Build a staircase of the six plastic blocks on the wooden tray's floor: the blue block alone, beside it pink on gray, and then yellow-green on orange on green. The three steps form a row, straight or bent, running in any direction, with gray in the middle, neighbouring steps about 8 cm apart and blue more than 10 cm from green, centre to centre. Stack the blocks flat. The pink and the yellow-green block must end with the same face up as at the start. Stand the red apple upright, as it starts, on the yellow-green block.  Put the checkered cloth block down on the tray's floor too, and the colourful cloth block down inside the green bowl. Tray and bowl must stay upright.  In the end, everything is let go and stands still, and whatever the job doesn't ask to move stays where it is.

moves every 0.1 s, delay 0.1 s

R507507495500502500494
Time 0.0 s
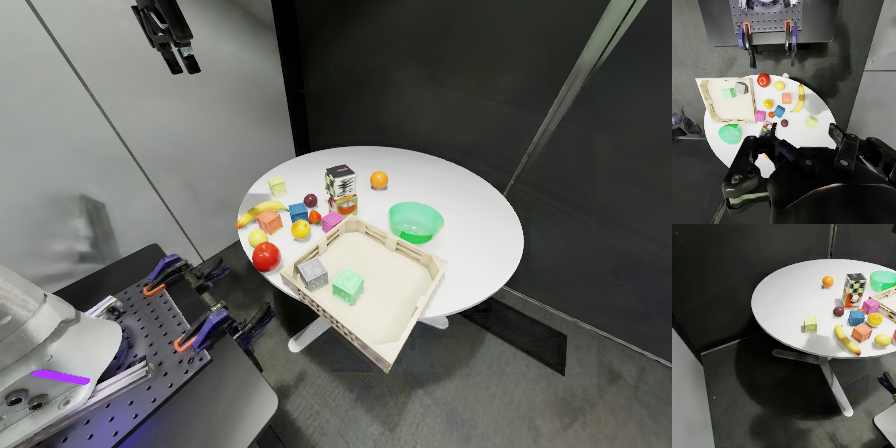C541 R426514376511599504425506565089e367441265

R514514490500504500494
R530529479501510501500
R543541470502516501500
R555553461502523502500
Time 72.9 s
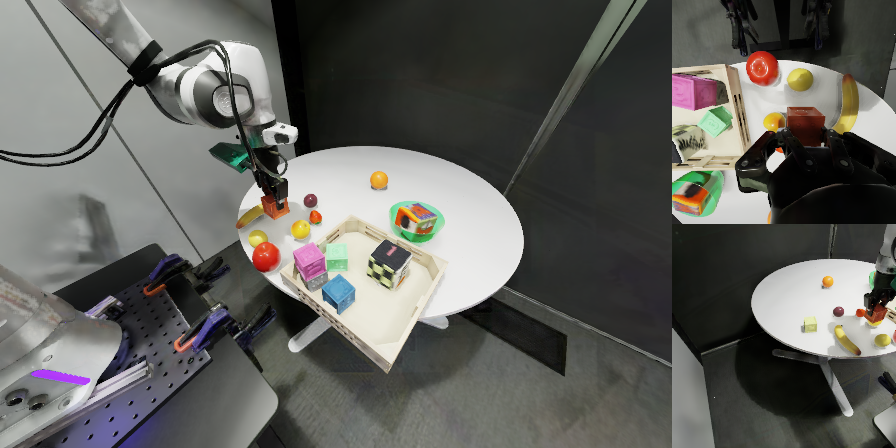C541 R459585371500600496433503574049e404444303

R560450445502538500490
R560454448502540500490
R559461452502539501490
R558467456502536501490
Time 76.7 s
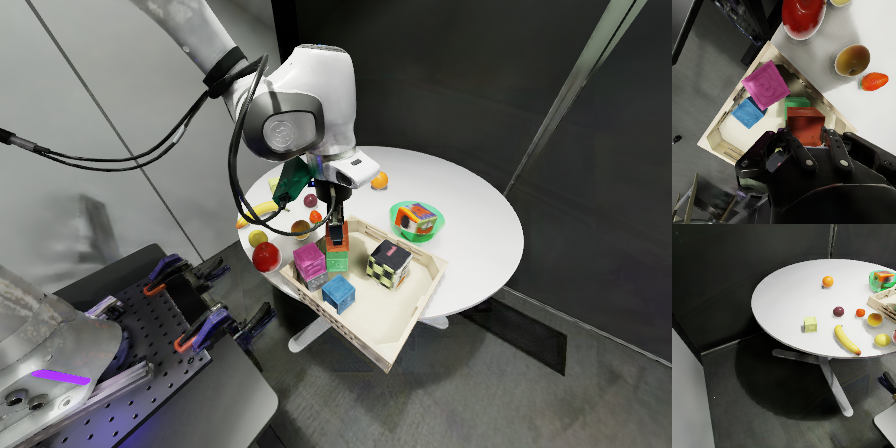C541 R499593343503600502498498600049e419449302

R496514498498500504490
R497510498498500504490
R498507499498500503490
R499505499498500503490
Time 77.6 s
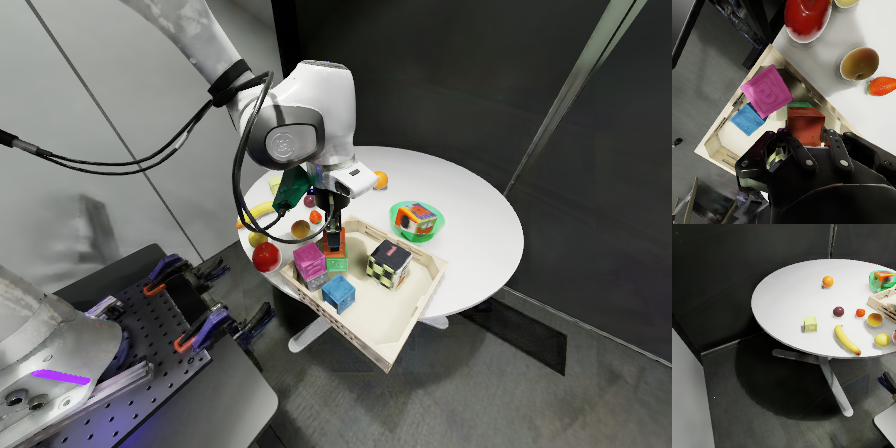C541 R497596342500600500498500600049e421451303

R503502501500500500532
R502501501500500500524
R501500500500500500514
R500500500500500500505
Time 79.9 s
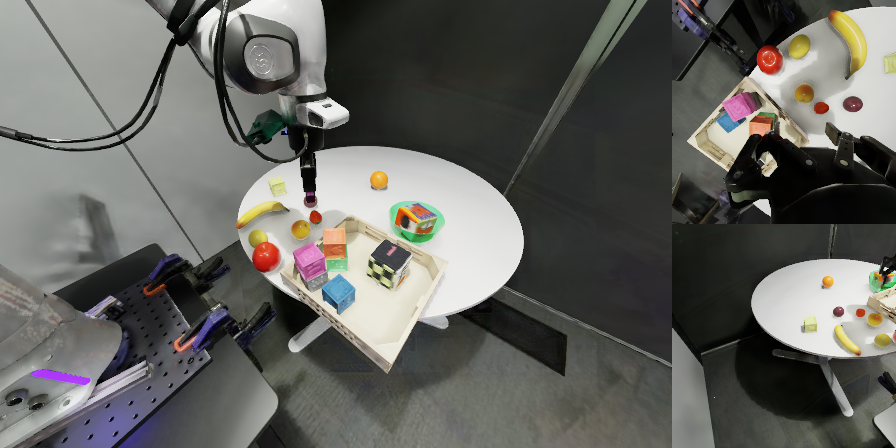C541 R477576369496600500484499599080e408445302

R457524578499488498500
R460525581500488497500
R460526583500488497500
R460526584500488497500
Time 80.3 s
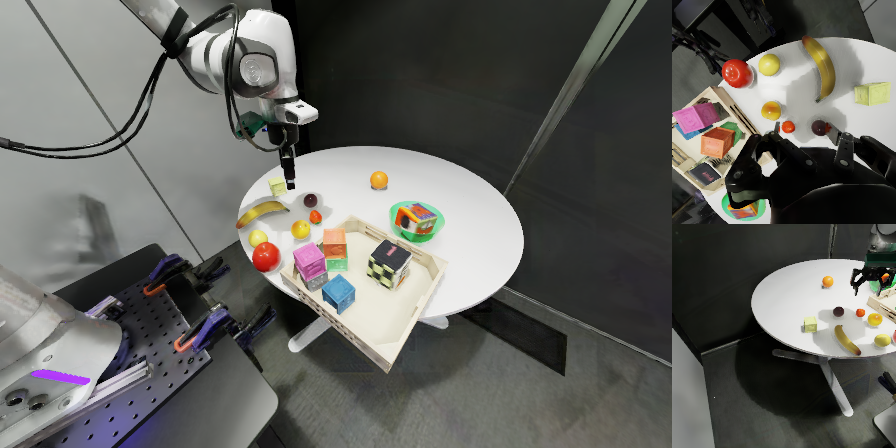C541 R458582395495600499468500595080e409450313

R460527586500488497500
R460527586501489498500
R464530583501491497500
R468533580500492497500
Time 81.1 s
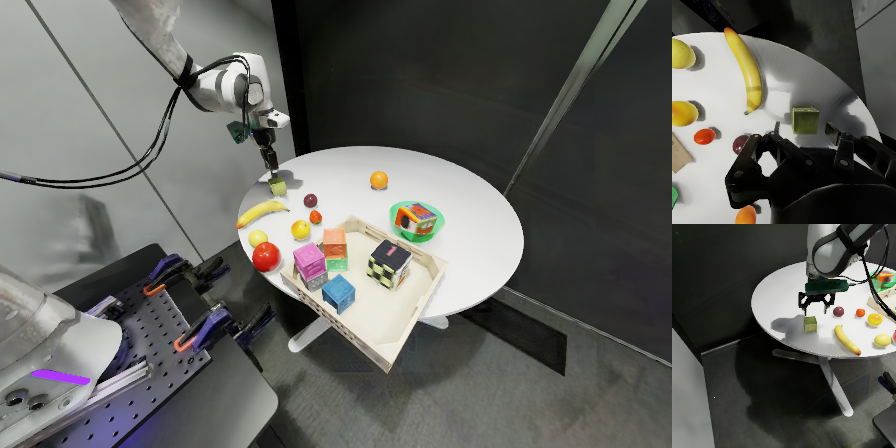C541 R436598433496600500451499587080e411467336

R507520513500501496500
R508511509501501496500
R507504507501501496500
R505502506501501496500
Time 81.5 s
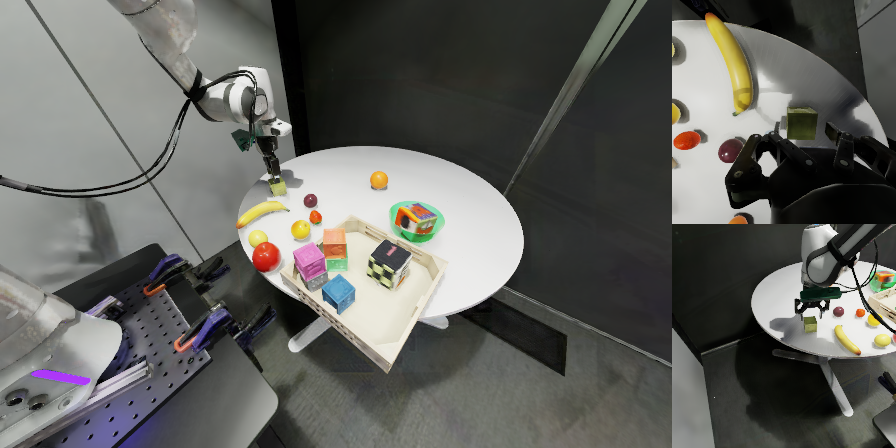C541 R437603435496600499451499587080e412471340

R504502505501501496500
R504503503500501496500
R503503503500501496500
R501503503
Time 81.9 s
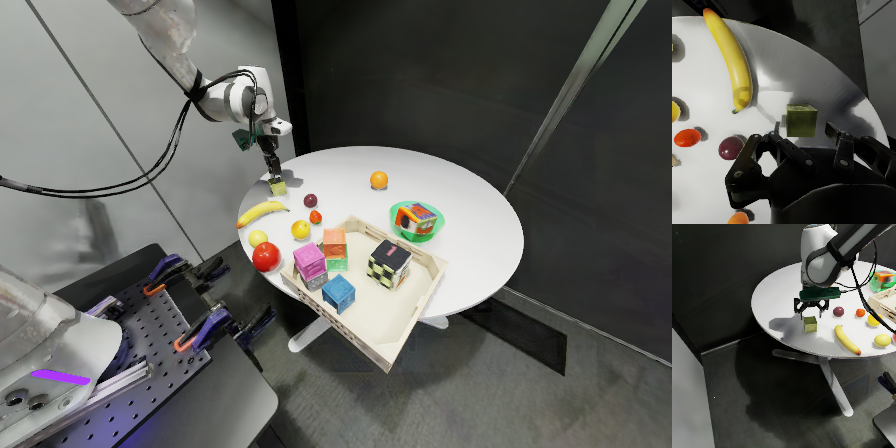C541 R438603435499600499452500588080e411472340

R500502502
hold
hold
R502499499
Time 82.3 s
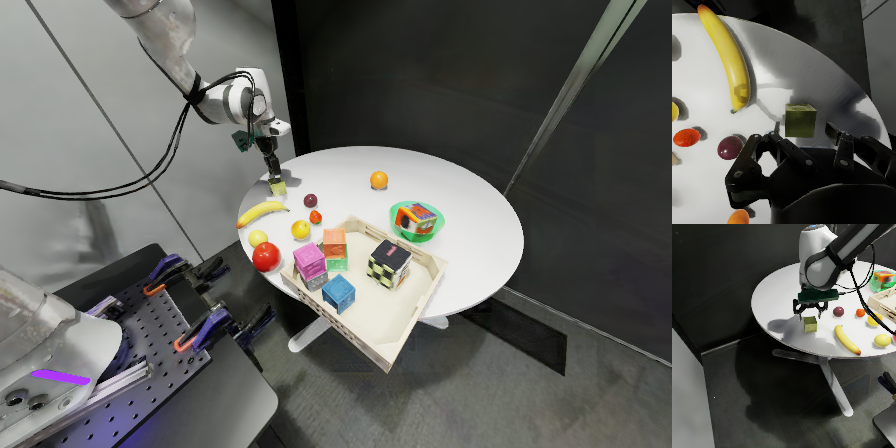C541 R437603436500600500452501588080e410472341

hold
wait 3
R500505502501500500500
R501511504502499500500
R502517506503499500500
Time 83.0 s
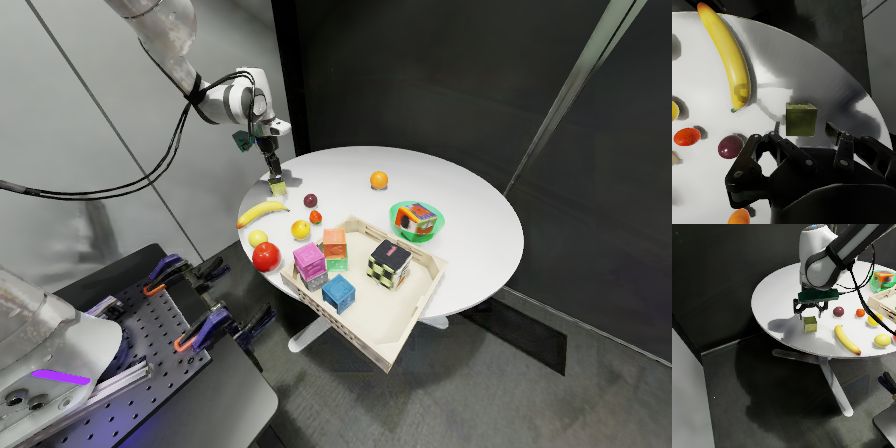C541 R438604437501600501452500588080e411473341

R502521507504499500500
R502520506
R502516504
R501511497499500501500
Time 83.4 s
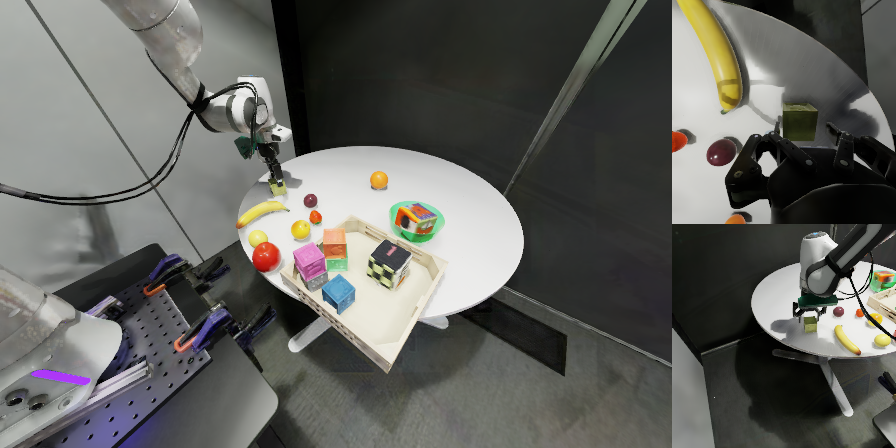C541 R438609438501600503452498588080e411475343

R500508492496500501500
R500504492496500501500
R500502494497500501500
R500500495
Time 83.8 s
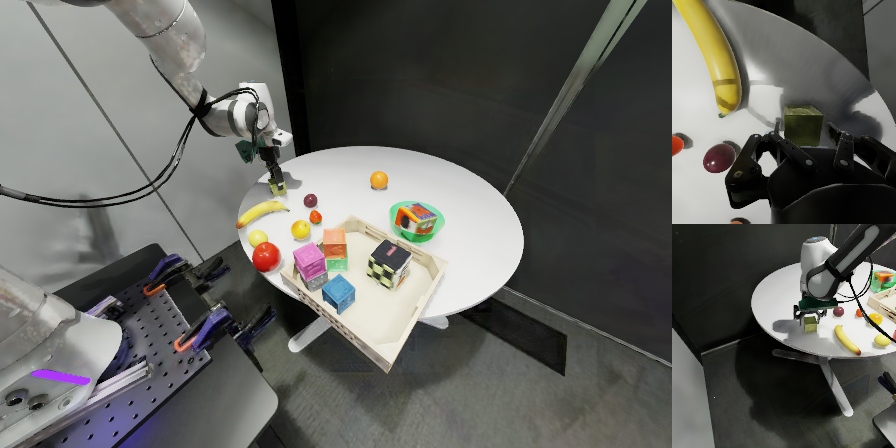C541 R438611437501600502452498588080e412476343

R500500496
R500500496498500501460
R500500496498500501460
R500499497498500500460
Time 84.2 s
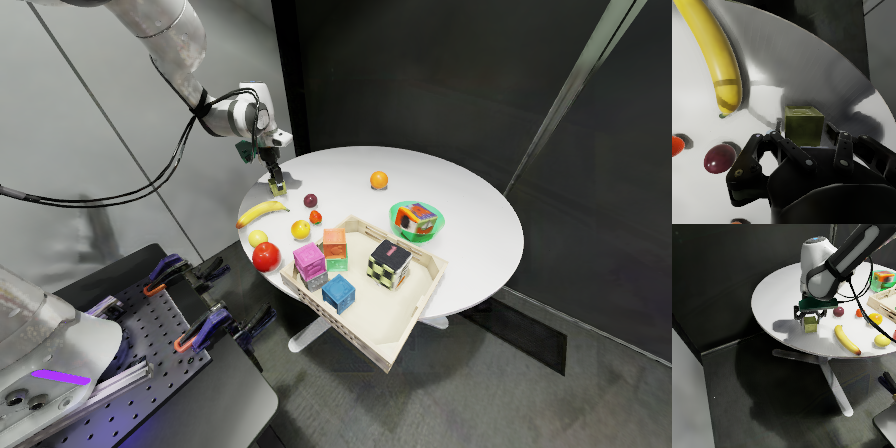C541 R438612436500600501452499588062e412476343

R500499498499500500460
R500499499499500500460
R500500499500500500460
R500500500500499500460
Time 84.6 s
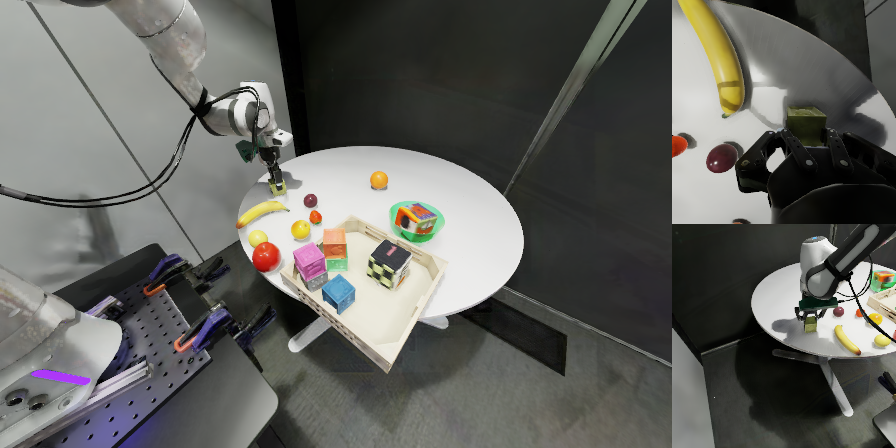C541 R438611436500600500452500588049e412476343

R500500500500499500460
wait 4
R500493496499500500490
R500485493498500501490
R503476487
R506467482498501501490
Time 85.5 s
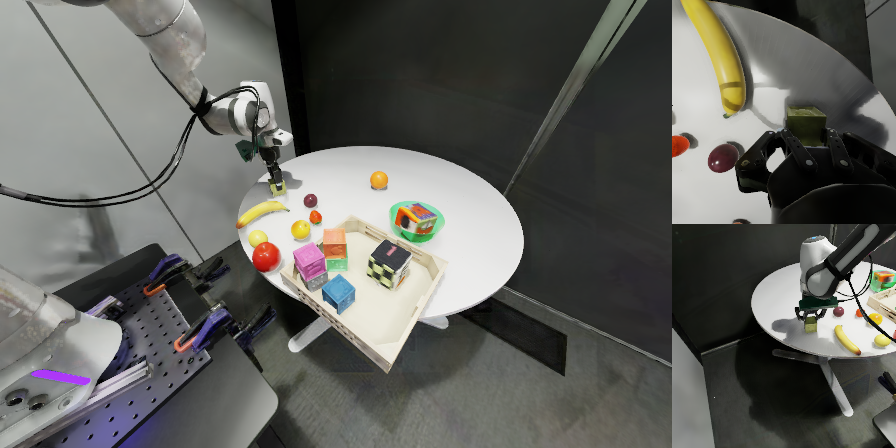C541 R438610435500600498452501588049e412475342

R515459468499502501490
R521454453499504501490
R529455436500506501490
R534458423500508501490
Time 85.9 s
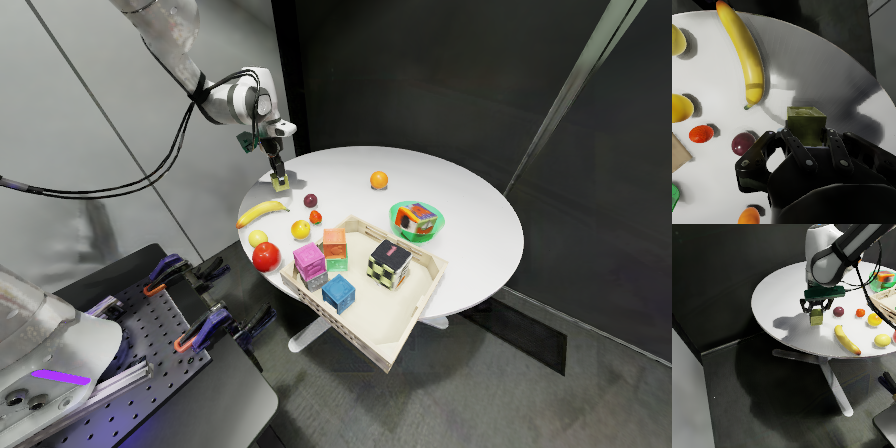C541 R446600427501600497455503589049e412468336

R535463416500510502490
R535466414501512502490
R534468415502513501490
R533469417503514501490
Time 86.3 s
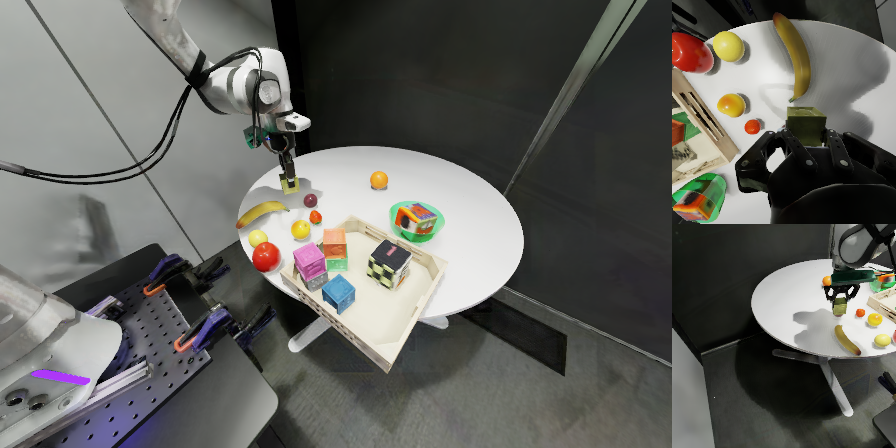C541 R461591404500600494465505594049e413457323

R533470420504514500490
R533470422504514500490
R534471424504513500490
R534471425504513500490
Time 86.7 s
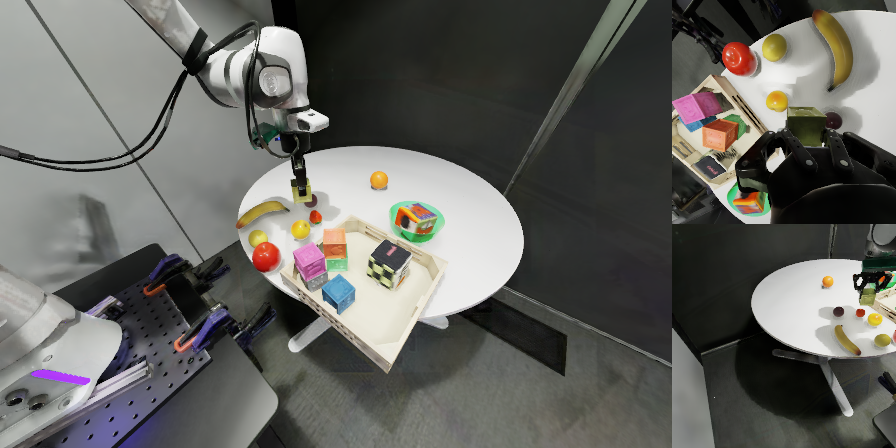C541 R478583377500600494480506598049e412449309

R534471426504513500490
R534471427504512500490
R532476432504511500490
R530481439505509500490
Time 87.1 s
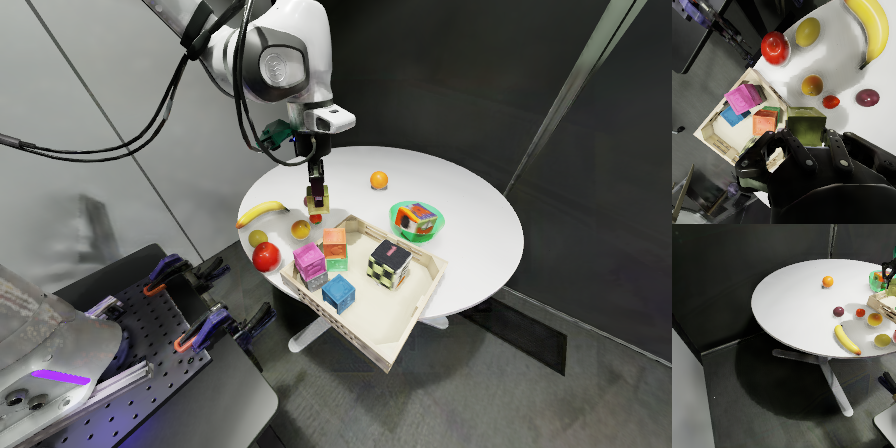C541 R490577356500600495491505600049e411446301

R522495453505507500490
R516506464505505500490
R507513481504503500490
R503517494504502499490
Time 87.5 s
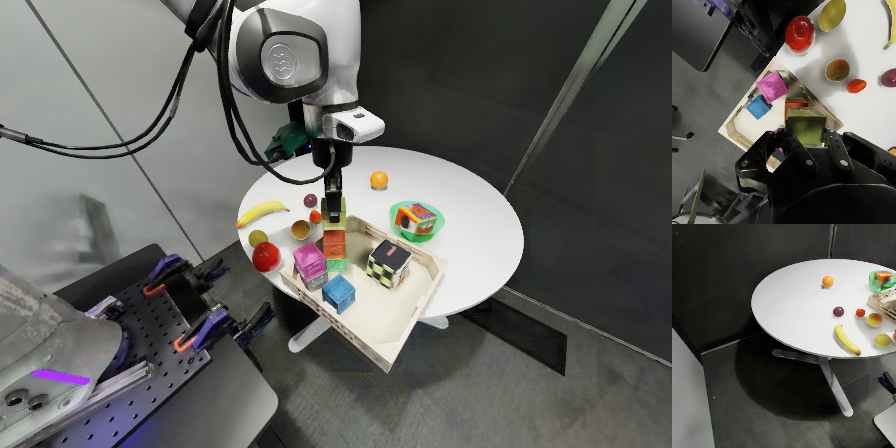C541 R498576342499600497497503600049e411445297

R501513503504501499490
R501509505504500499490
R501504506504500499490
R501502505504501499490
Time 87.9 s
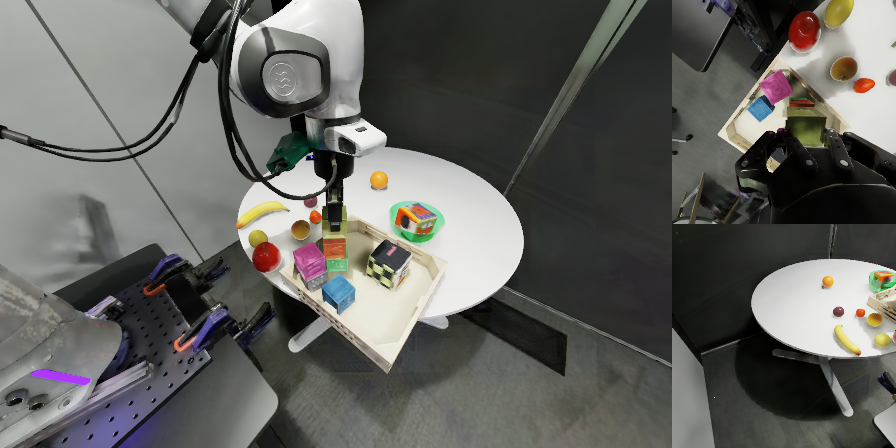C541 R497579341499600497497503600049e413445297

R502501505504501498490
R502501505503501498490
R501501503
R499501502
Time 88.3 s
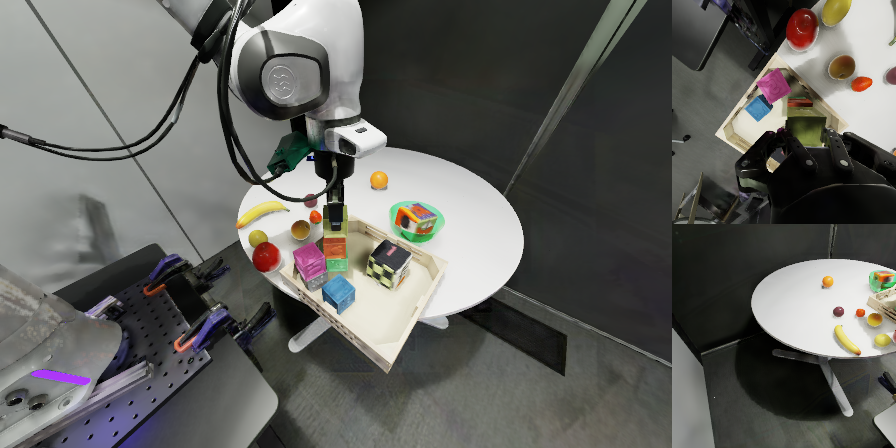C541 R498579342500600499498501600049e413445298

hold
hold
hold
hold
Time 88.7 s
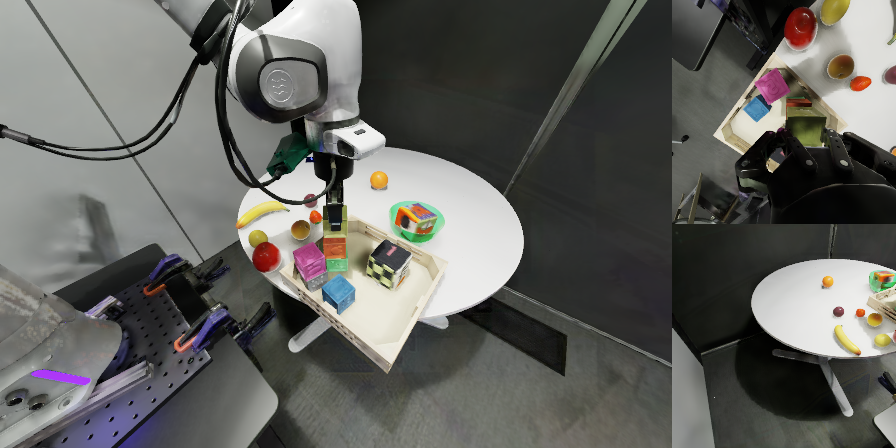C541 R498580342500600500498500600049e413445298

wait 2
R501503500501499500490
R501508501501499499490
R502511502
R502512502501499498490
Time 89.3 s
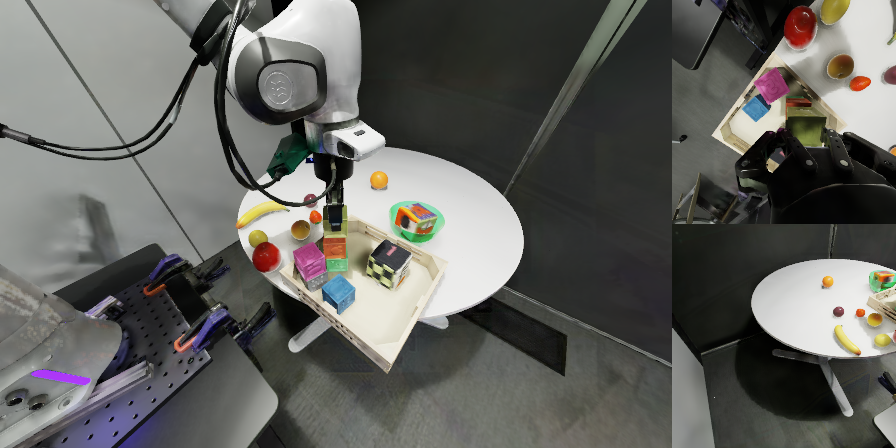C541 R498581343501600501498499600049e413445298

R499511501500499500490
R496509498499500502490
R497506498
R499504499
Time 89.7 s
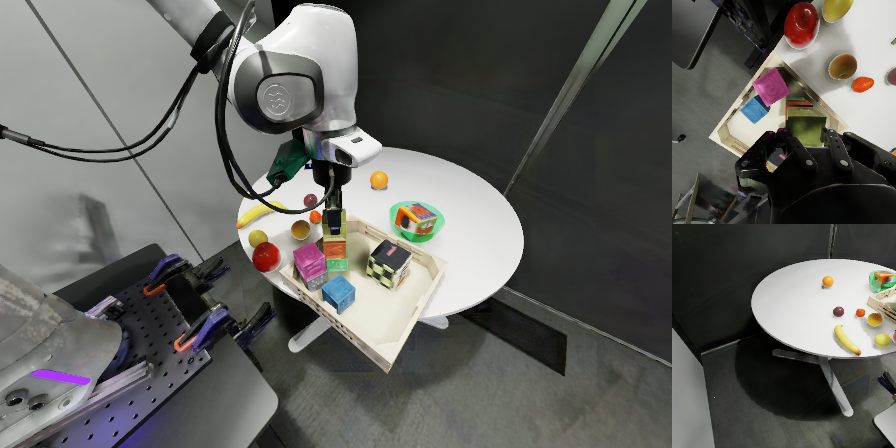C541 R497583342501600501497499600049e414446298

R499503500
R500502500
R500502500
R500502500
R500502500
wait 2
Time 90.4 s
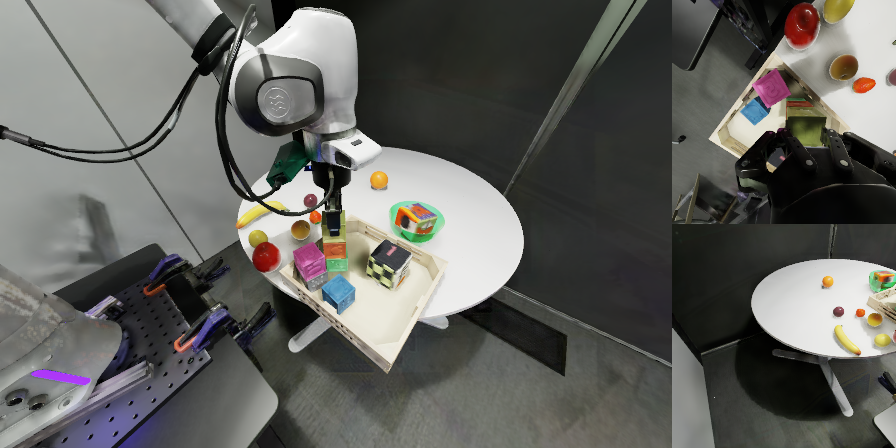C541 R497584342500600500498500600049e414446298

hold
hold
hold
hold
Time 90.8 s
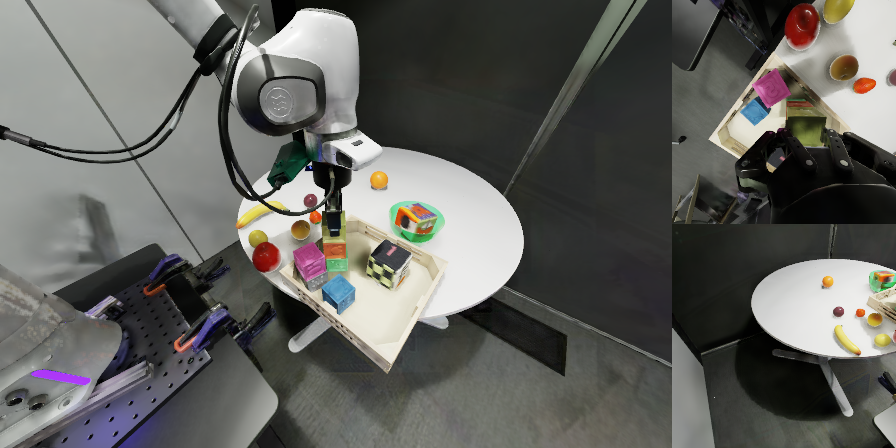C541 R497584342500600500498500600049e414446299

hold
hold
hold
R499500500500500500532
R499500500500500500532
